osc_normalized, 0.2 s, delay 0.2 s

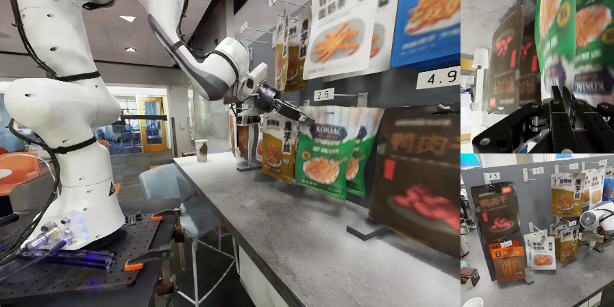R 609 -38 274, 69 -52 -50, 60 80 0, 9. Camera 316 -531 291, 13 97 -19, 99 -14 -3

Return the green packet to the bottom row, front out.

[0.002, 0.000, 0.000, 0.000, 0.000, 0.000, 0.81]
